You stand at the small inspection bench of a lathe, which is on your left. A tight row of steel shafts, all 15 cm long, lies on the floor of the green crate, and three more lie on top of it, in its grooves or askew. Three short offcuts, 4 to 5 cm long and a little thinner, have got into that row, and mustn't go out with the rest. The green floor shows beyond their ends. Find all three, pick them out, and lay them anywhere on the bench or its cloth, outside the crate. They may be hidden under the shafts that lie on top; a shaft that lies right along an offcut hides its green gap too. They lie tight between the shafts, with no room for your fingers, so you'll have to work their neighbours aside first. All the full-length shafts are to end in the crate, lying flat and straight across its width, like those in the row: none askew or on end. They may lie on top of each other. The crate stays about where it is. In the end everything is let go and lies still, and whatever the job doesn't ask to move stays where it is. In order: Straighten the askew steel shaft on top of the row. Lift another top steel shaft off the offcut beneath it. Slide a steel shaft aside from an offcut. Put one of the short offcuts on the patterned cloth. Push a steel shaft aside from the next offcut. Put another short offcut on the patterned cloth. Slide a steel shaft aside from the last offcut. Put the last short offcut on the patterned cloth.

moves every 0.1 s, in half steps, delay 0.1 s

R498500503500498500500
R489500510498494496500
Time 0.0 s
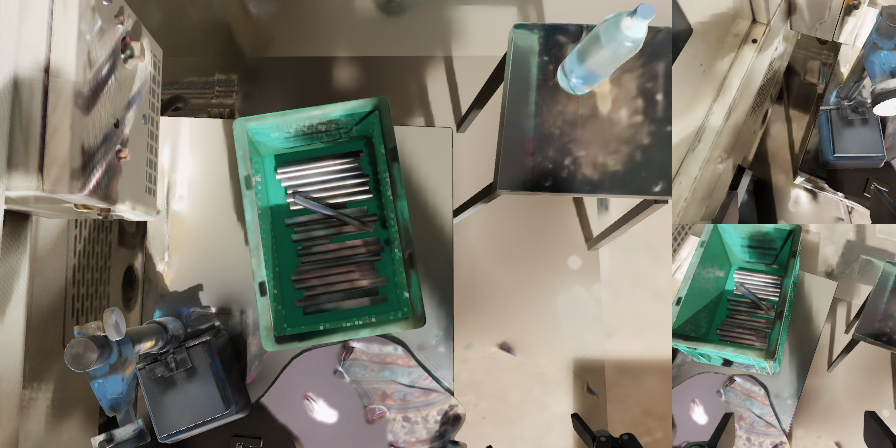C584 R547651213483588545594501533087 L408652162485588544594500533088

R476500523498484492500
R462502540496474488500
R446504558493464481500
R430510577490454478500
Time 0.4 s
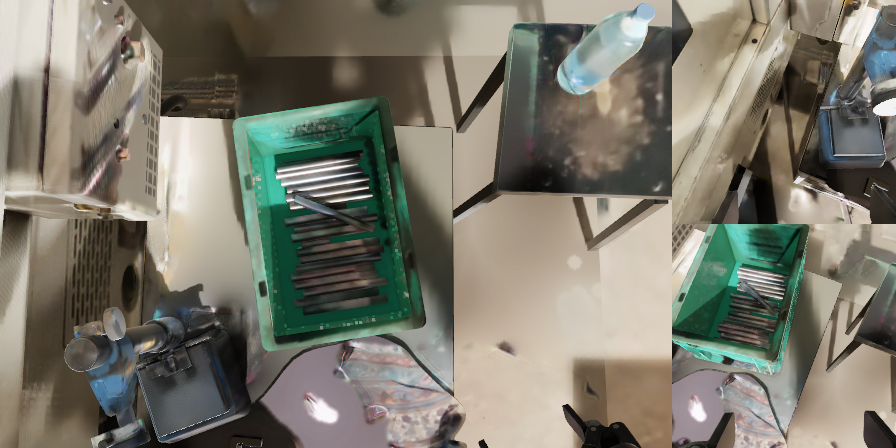C584 R545651216484589543592499538087 L408652162485588544594500533088

R415518593490444475500
R404530608489436472500
R394544620487428471500
R385560634484422472500
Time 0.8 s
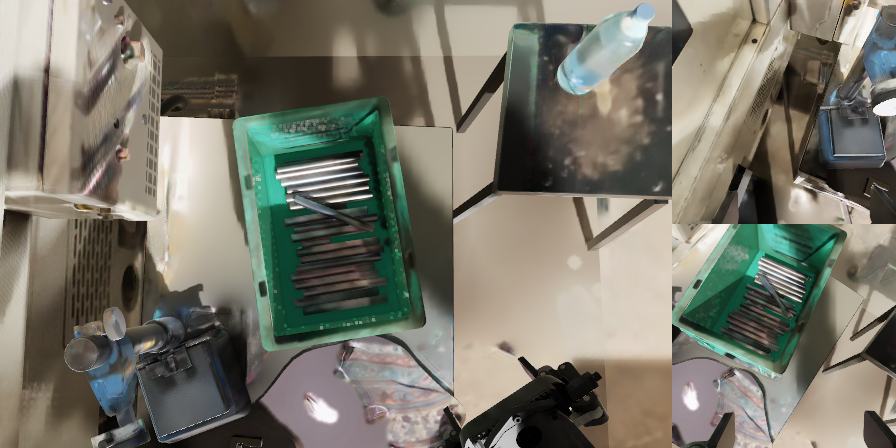C584 R535653226484592536581492558087 L408652162485588544594500533088

R380576642483418473500
R379594648482416475500
R380610649483414478500
R384626647483414482500
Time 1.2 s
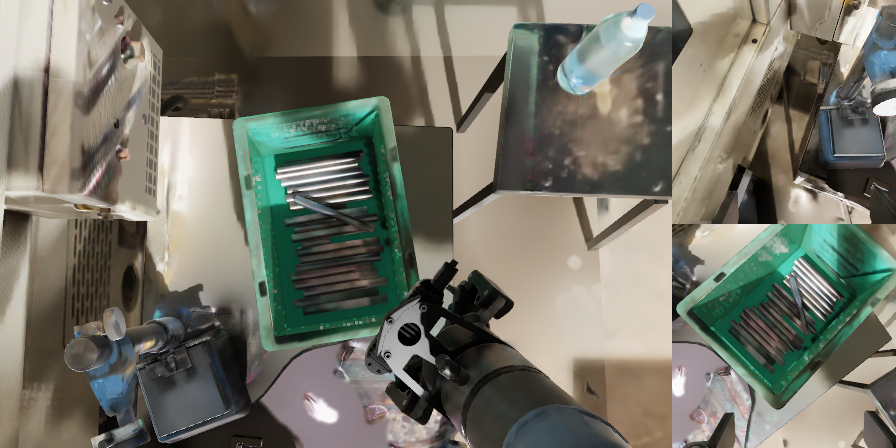C584 R523660240485596525560488579087 L408652162485588544594500533088

R389638643483414485500
R399646635484418488500
R407650626485422491500
R418648611485430493500
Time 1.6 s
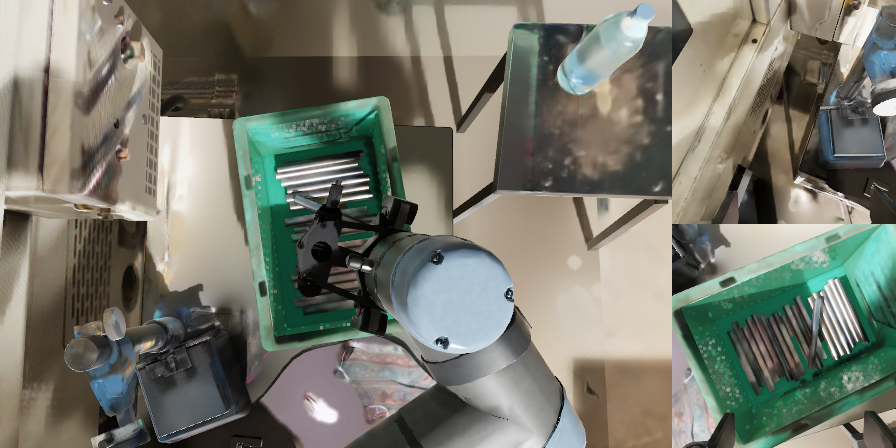C584 R507677260486598512523492597087 L408652162485588544594500533088

R431640598486438496500
R443626582487446499500
R456604564490456501500
R469578547493468500500
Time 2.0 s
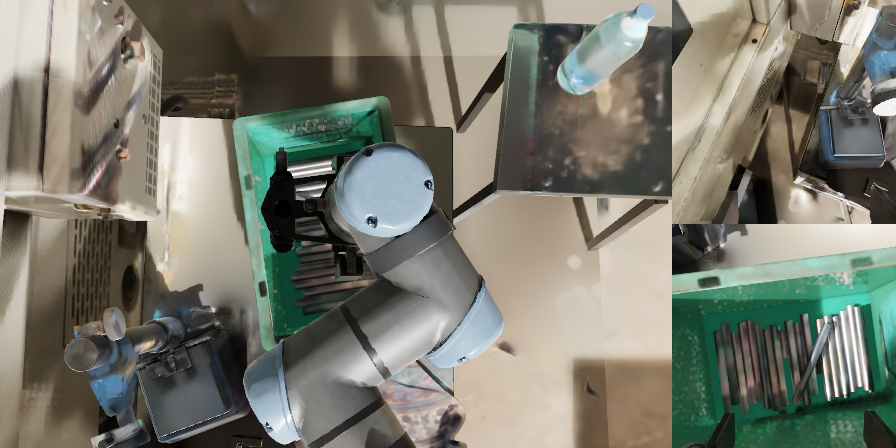C584 R498694272486599502496498600087 L408652162485588544594500533088

R481550528496480500500
R490528517497490501500
R494514510
R497506505
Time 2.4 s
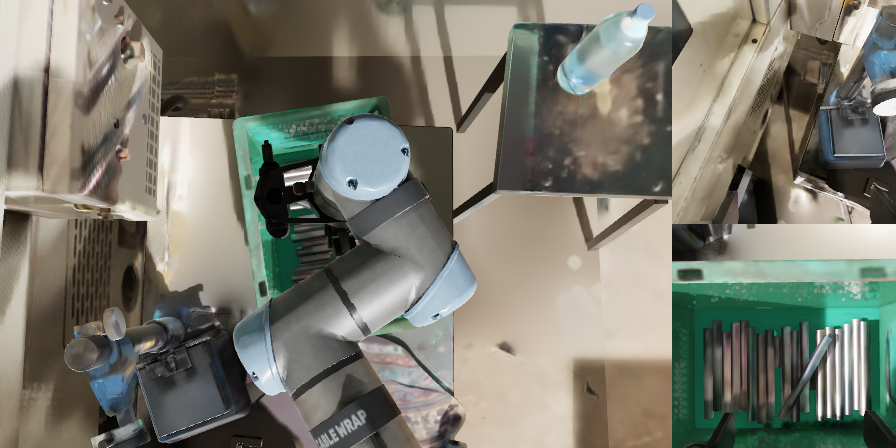C584 R495702276486599498486500599087 L408652162485588544594500533088

R498502503
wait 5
R501512503500504500500
R498544511500514500500
R496590521500530500500
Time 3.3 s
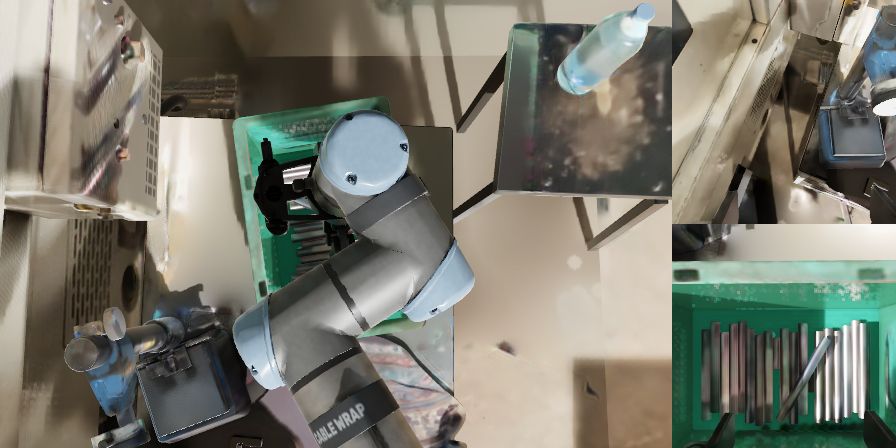C584 R495702277486599498486500599087 L408652162485588544594500533088

R498642529502548501500
R502682532501562503500
R507704528501572503500
R512704519500574504500
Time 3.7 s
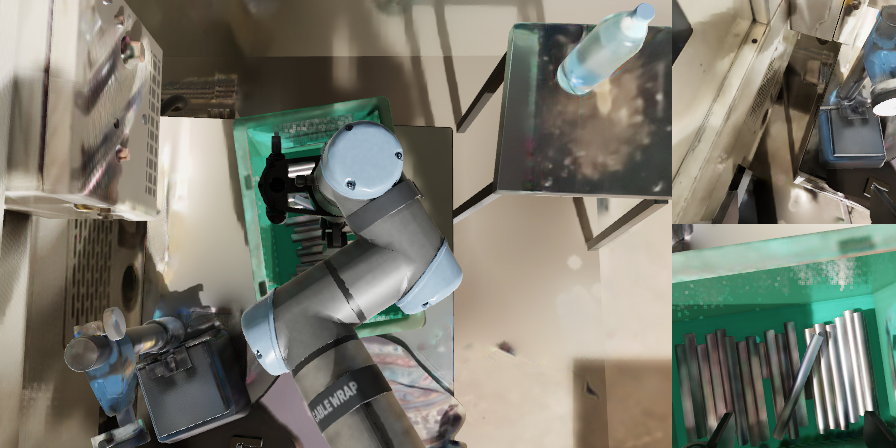C584 R495717280485599501503500600087 L408652162485588544594500533088

R515686509500568504500
R514646504500552504500
R512598500501536503500
R508558498501520503500
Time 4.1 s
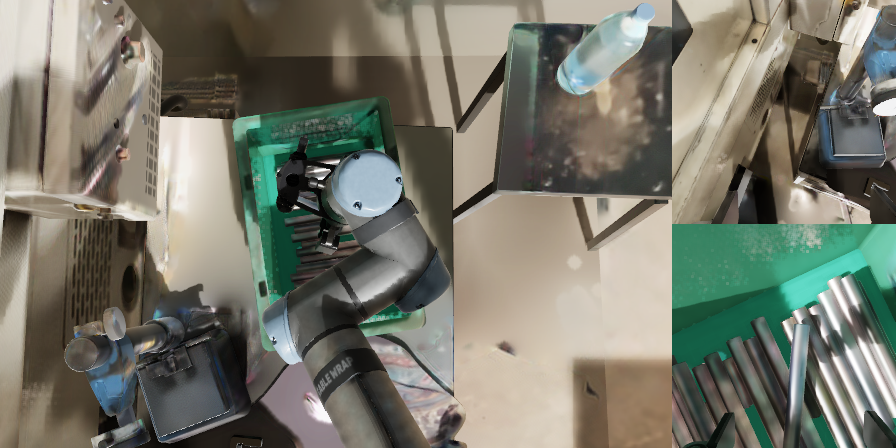C584 R496739282484599505530500595087 L408652162485588544594500533088

R506530499500510500500
R504516498
R504508498
R503506499
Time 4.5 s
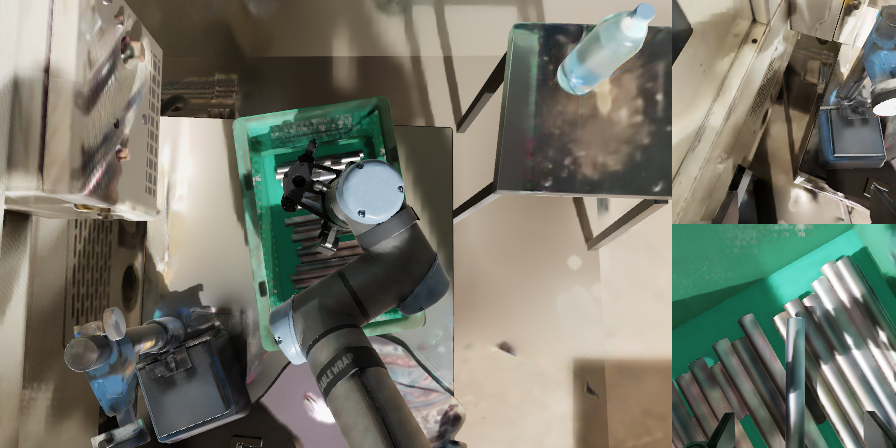C584 R496744282484598506536500593087 L408652162485588544594500533088

R501504498
hold
hold
hold
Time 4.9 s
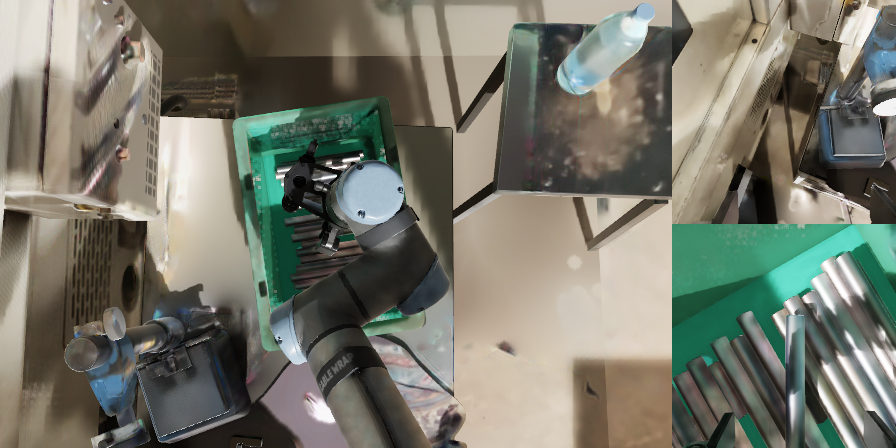C584 R497745282484599506537500593087 L408652162485588544594500533088

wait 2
R498500499500502500460
R499500497500502500460
R501502498500502500460
R501502498
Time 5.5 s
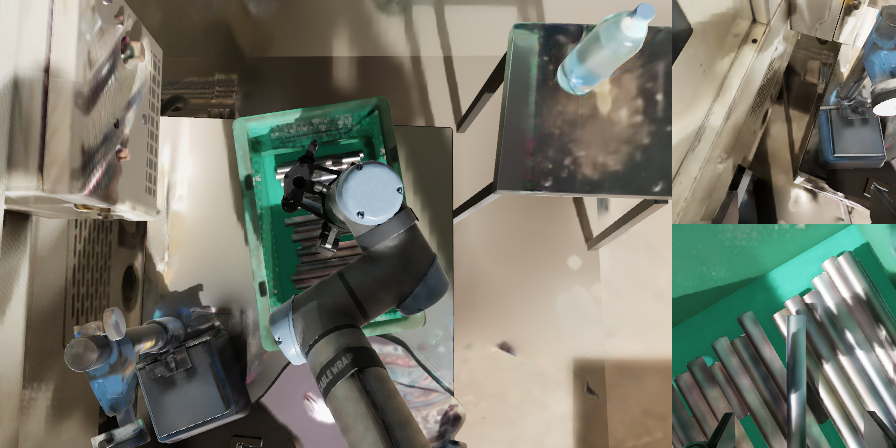C584 R497745282484599506537500593082 L408652162485588544594500533088

R501504498502502501460
R500506500502502501467
R500512500502500501480
R500516500500500500481
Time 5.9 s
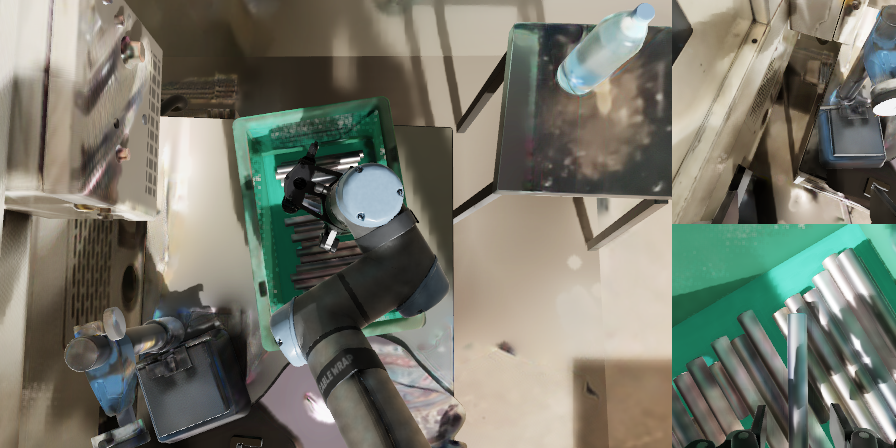C584 R497745281484599506537500593047 L408652162485588544594500533088

R500522500500500500487
R500522500
R502518501
R502516501
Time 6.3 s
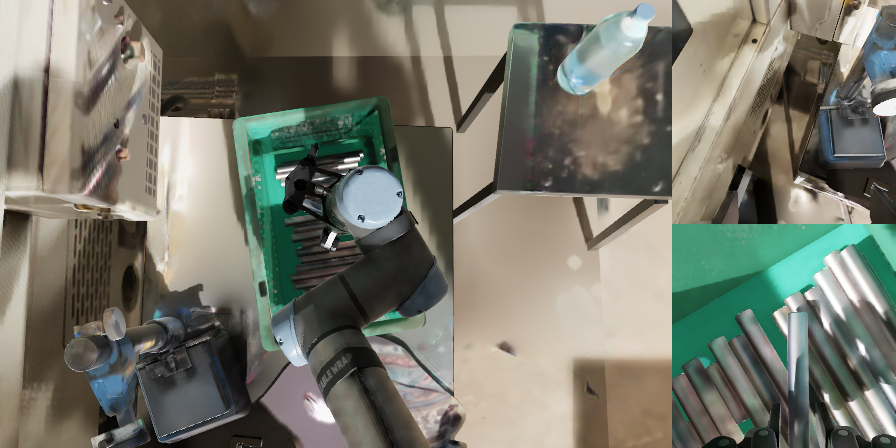C584 R497747281484599506538500593028 L408652162485588544594500533088

R502512501500500500472
R502508501500500500472
R502504501500500500472
hold
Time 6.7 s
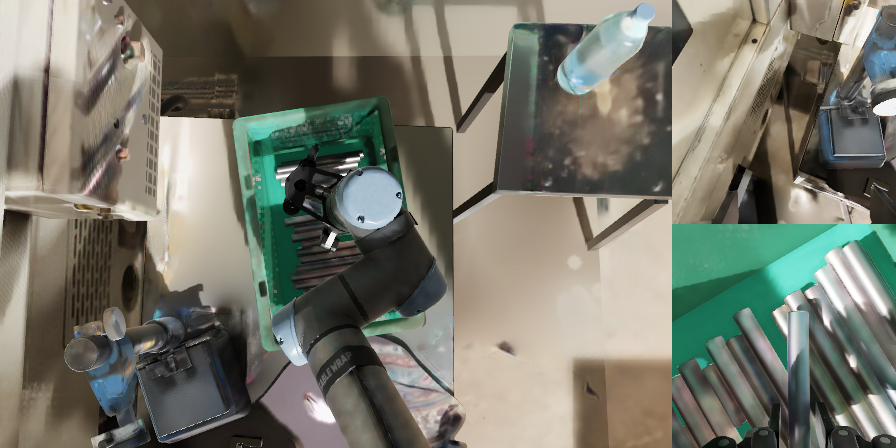C584 R497749281484599506538500593022 L408652162485588544594500533088

R502500501500500500483
R500498500500500500485
R500488500500500500485
R500476500500500500485
R500466500
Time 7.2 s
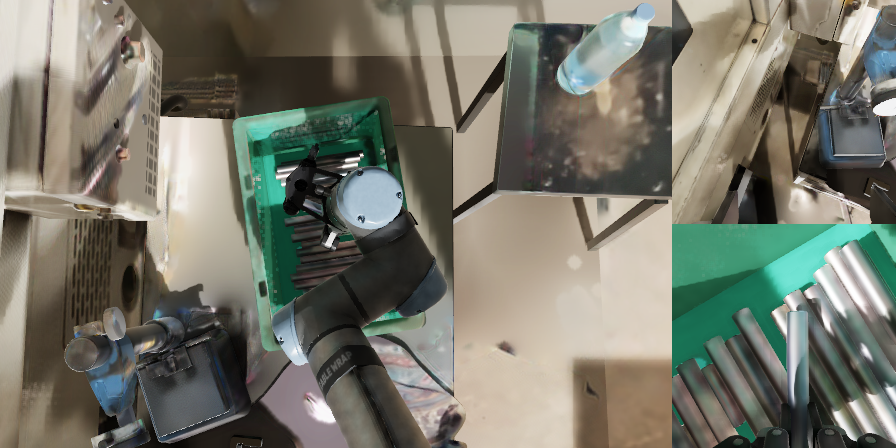C584 R497749281484599506538500593014 L408652162485588544594500533088

R499456502
R498460503
R498470503
R498480503
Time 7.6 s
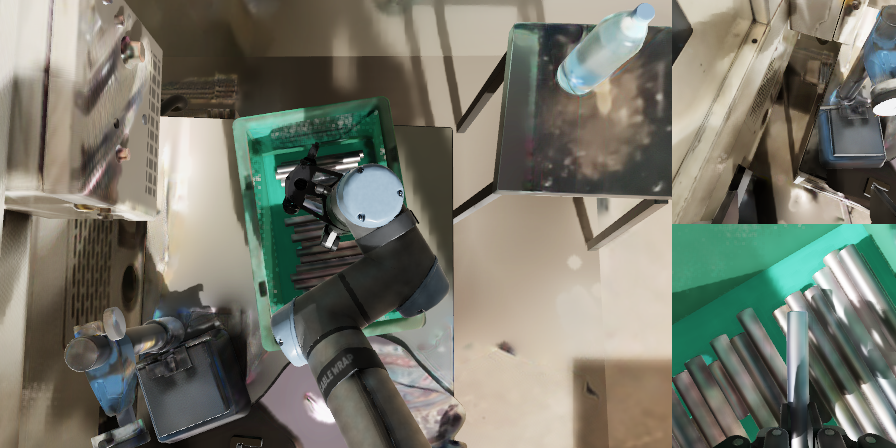C584 R497746281484599506538500593014 L408652162485588544594500533088

R498486503
R499488502
R499492502
hold
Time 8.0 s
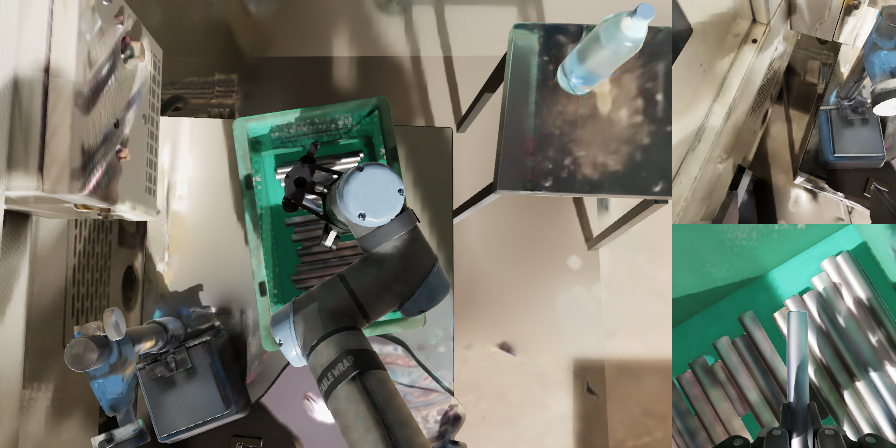C584 R497744281484599506538500593014 L408652162485588544594500533088

hold
hold
R498504499
R498504499
R498504499
R500504500
R501504498
R501504498
R501504498
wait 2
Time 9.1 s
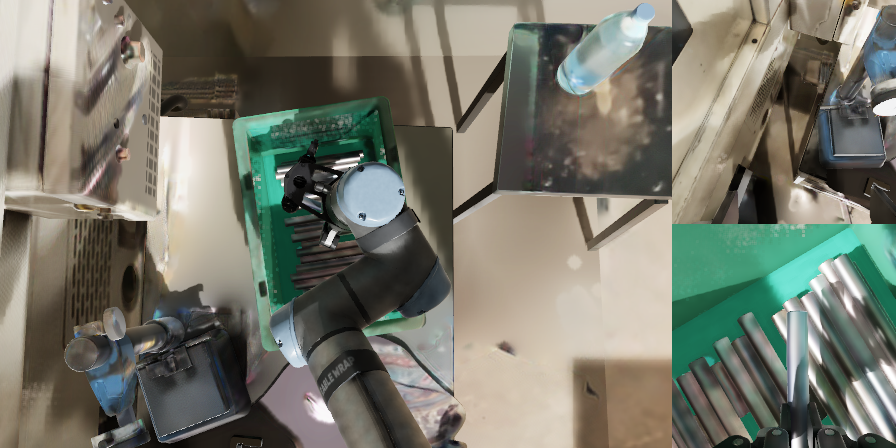C584 R497743282484598507538500593014 L408652162485588544594500533088

R499500502500496500490
R497500512503484499490
R493500526504470500490
R491500541507452500490
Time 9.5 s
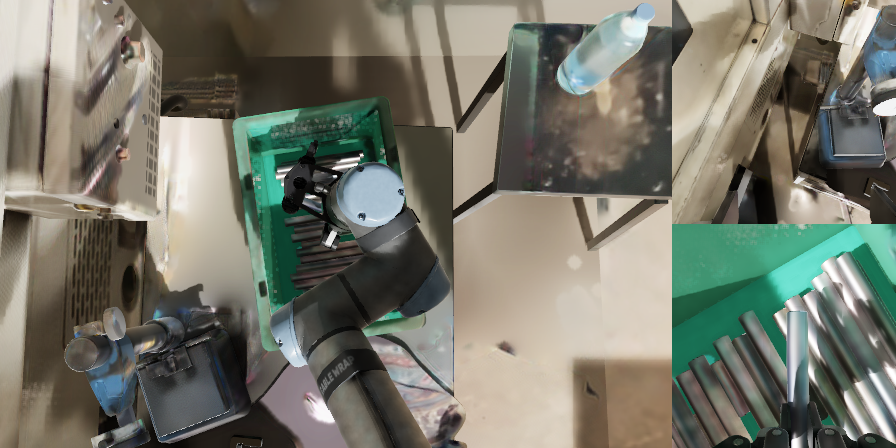C584 R497744282484599506535500594014 L408652162485588544594500533088

R490500555510440499490
R490500562513430498490
R492500563513430498490
R493500557512434500490
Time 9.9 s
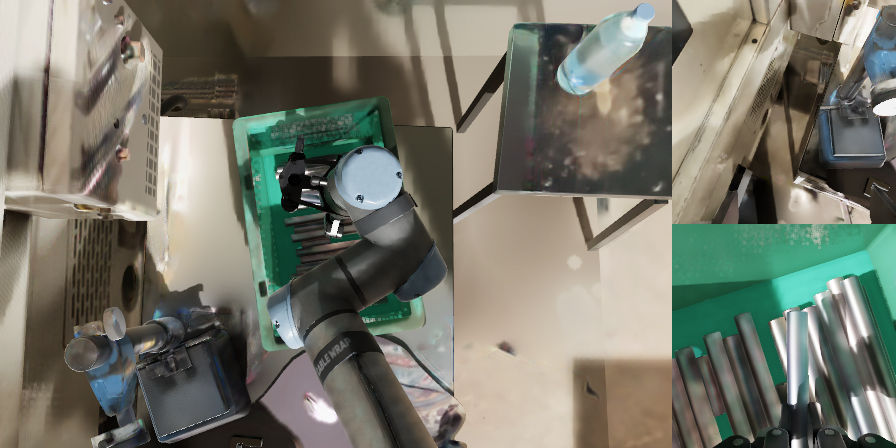C584 R496744286483598506517497599014 L408652162485588544594500533088

R495500546510448499490
R497500531506466499490
R499498521503480499490
R500498512502490501490
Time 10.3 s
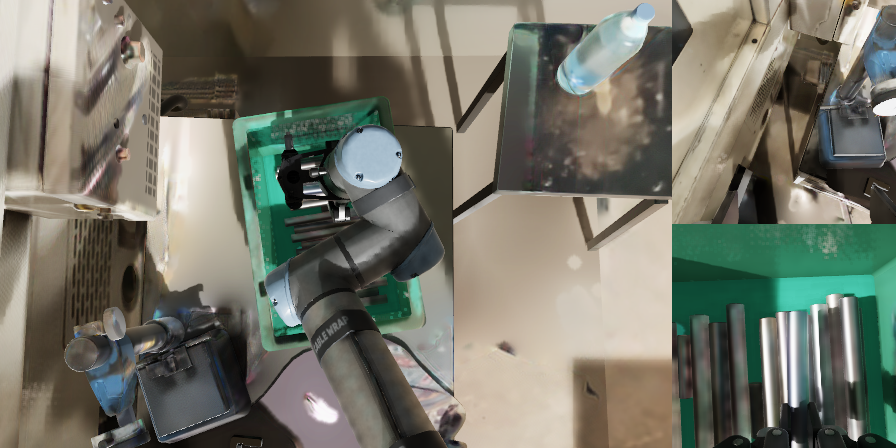C584 R495745293482598506490492599014 L408652162485588544594500533088

R500496507
R500496504
R501496503
R501496503
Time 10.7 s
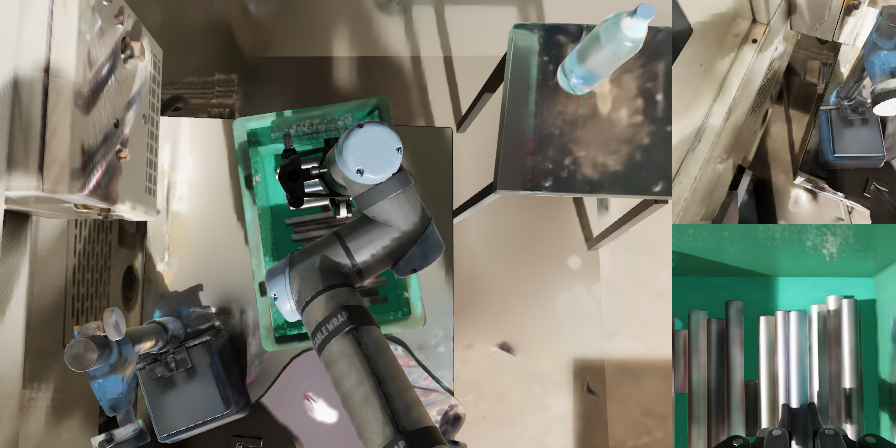C584 R495745293482598506487492599014 L408652162485588544594500533088

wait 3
R500506500
R500514500
R498516499
R499522497
R500526496
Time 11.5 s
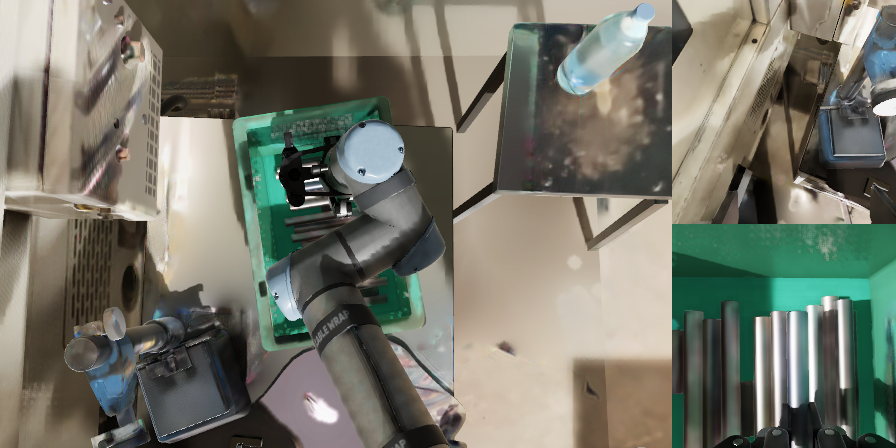C584 R495744294481598506487491599014 L408652162485588544594500533088

R500526496
R502526497
R501524498
R501518498
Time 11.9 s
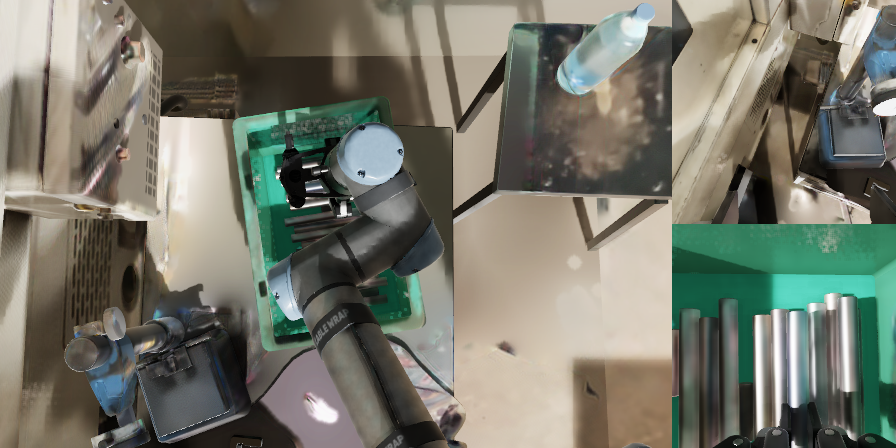C584 R495747294481598506487491599014 L408652162485588544594500533088

R499514497
R500510496498500499514
R500506496498500499513
R500504496498500499513
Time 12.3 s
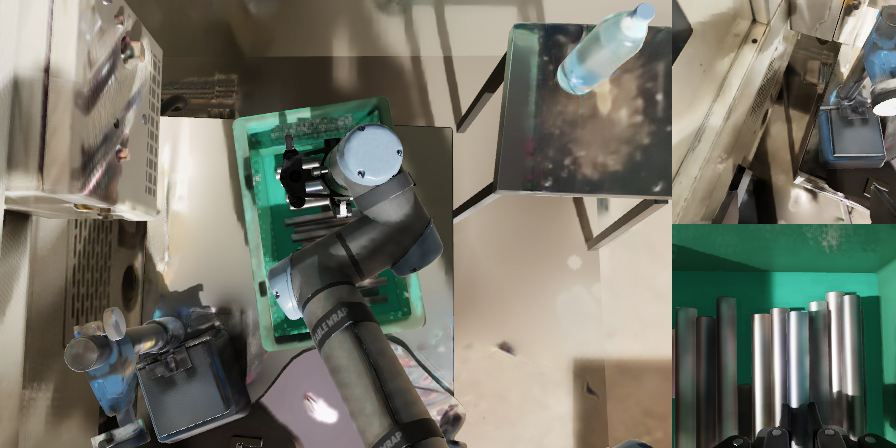C584 R495748294481598506487491599014 L408652162485588544594500533088

R500500496498500499513
R502492497498500499512
R501482498
R500474500
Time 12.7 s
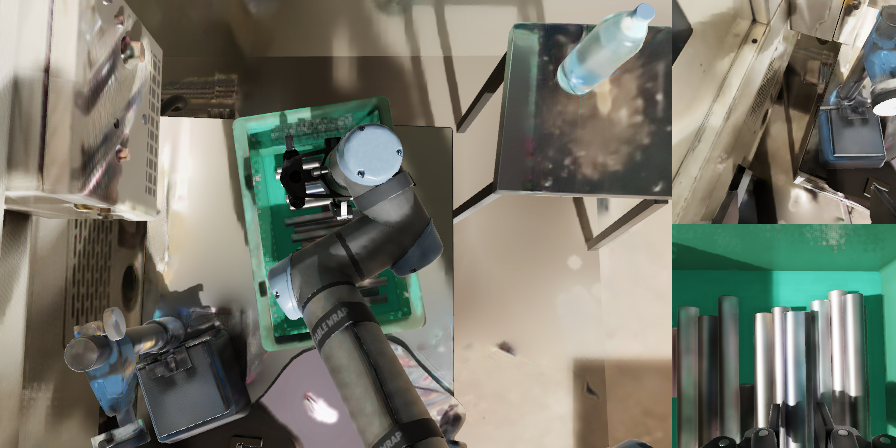C584 R495749294482598505487492599028 L408652162485588544594500533088

R499466502
R499470502
R499478502
R499484502
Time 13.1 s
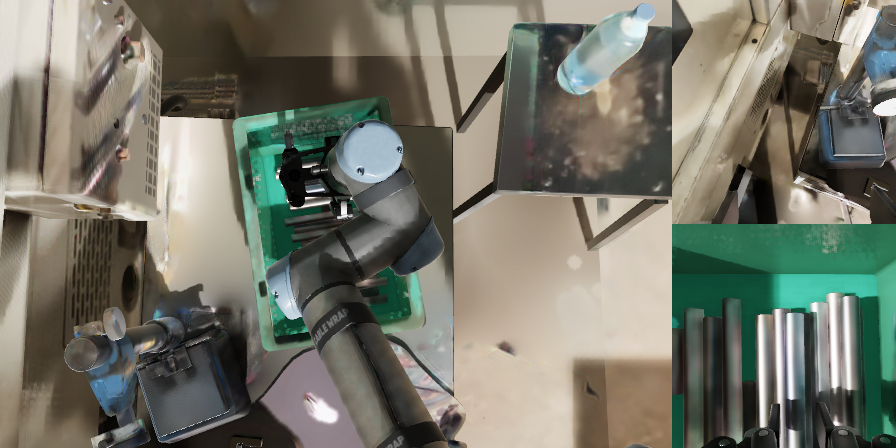C584 R495746294482598505487492599028 L408652162485588544594500533088

R499490502
R500492500
hold
hold
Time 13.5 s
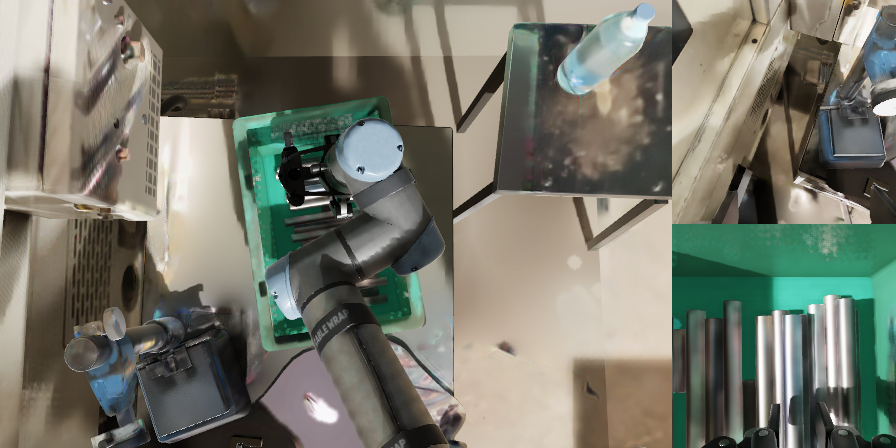C584 R495744294482598505487492599028 L408652162485588544594500533088

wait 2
R500504500
R500504500
R500504500
R500504500
R501504498
R501504498
R501504479
R501500433496500500500
